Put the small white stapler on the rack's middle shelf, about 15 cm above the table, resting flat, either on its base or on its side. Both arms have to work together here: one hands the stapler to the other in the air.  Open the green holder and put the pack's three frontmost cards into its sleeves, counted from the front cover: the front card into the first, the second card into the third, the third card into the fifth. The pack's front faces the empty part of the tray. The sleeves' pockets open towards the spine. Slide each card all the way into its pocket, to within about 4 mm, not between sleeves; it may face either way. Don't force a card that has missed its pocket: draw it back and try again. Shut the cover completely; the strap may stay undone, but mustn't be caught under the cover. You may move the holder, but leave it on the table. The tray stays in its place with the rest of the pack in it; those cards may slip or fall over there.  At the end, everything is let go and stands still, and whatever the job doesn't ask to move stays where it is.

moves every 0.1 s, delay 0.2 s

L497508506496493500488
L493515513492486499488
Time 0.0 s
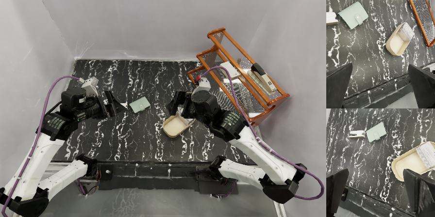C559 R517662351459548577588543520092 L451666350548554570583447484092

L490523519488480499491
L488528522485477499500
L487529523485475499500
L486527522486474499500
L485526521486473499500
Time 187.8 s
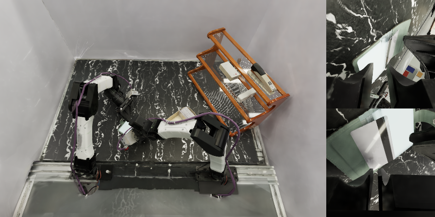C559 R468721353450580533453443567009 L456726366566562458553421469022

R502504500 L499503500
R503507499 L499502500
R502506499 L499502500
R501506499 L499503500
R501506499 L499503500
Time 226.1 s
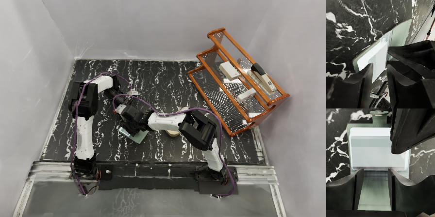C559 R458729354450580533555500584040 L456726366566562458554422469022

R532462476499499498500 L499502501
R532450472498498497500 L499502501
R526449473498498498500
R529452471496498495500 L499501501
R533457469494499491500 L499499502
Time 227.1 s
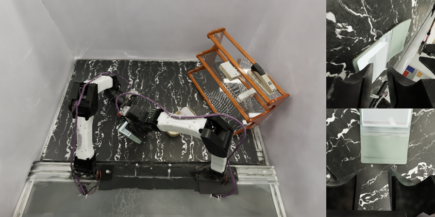C559 R474713342462589526554498584040 L456726366566562458554422469022

R542481506494526490500 L501472500509500506500
R541487513495529490500 L503465497506499512500
R541491519496530490500 L502461487506497516500
R540496519496530489500 L502459477507496518500
R541498517496530488500 L495465471507495516500
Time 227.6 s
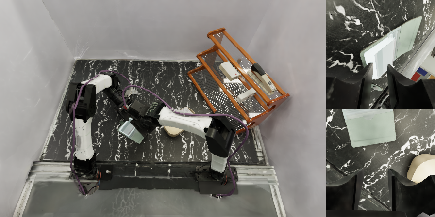C559 R484709345478593529573496569040 L453725367555575463562434457022

R541497517497530488500 L490472470507494514500
R541494516498530488500 L488484474504494509500
R542493516498530488500 L488494477501494505500
R543492514498530488500 L493500484500495501500
R545492513499530488500 L496503489499495497500
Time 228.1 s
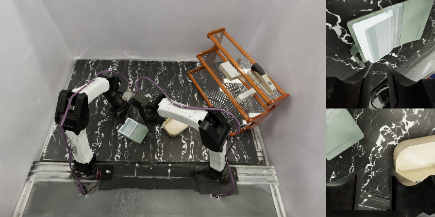C559 R494712354499596529590488542040 L447720358537589473574455450022

R546491511499530487500 L499503496499495495500
R546490510500530486500 L501503500500495494500
R546489510500530486500 L505498500500496494500
R548489509501529485500 L508494497498497494500
R550487507501529485500 L509491495497497493500
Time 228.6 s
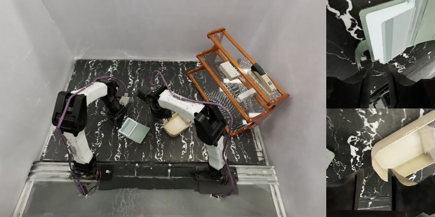C559 R507714362521594525597477507040 L442727357534591476576458450022

R550486506502529484500 L509490494496497493500
R548486505502528484500 L509489493496497493500
R544487502502526484500 L509489493496497493500
R536487498501520487500 L510489492496497493500
R531489495499515488500 L509490493496497494500
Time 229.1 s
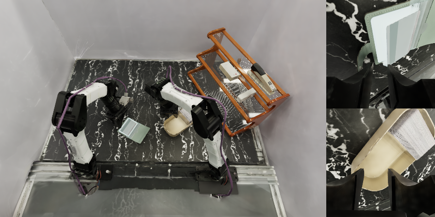C559 R518715368538591518591465479040 L442727358534591476576458450022

R526489494498510490500 L508491494496498495500
R524490494498508491500 L506492496498498497500
R521489493498506492500 L504494498
R519488493498505492500 L502496501
R518489492497504492500 L501497502
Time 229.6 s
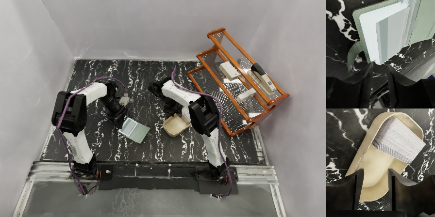C559 R523718369546588513586460469040 L444725355539588473575452454022

R518491493497504492500 L500498503
R519492493497505492500 L500499502
R519490493498505492500 L500500502
R517487493498504493500
R515484493499503494500
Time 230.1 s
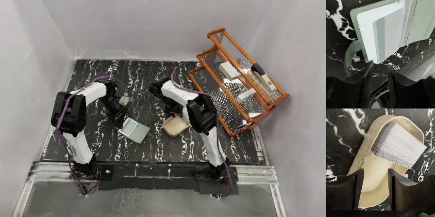C559 R524721370549586510584456468040 L445724355540588473575452454022

R513484493499503495500
R513483493499503495500
R513483493499503495500
R512484493499502495500
R511487492498502496500
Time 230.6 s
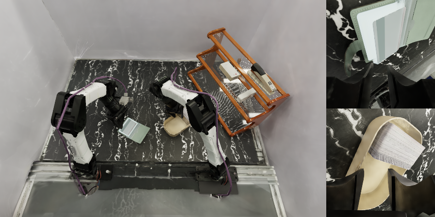C559 R525720370551586510583455466040 L445724355540588473575452454022

R508489492498501497500
R505491495 L499500502
R503492497 L499500502
R500494499 L499500502
R499495500
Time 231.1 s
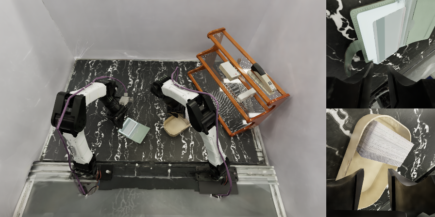C559 R528718368555583506580450466040 L445724355540588473575452454022

R499496501
R499498501
hold
R499502501
R499502501
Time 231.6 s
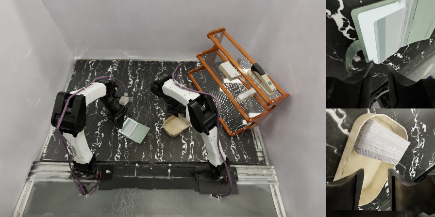C559 R528716368555584507580451466040 L444724356539588474575453454022

R499502501
R499502501
R499502501
R499502501
R499502501
R499502500
R499502500 L501501499
R499502500 L503502498
R499502500 L504503498
R499502500 L504503497
L504503495
L503503494
L502503494
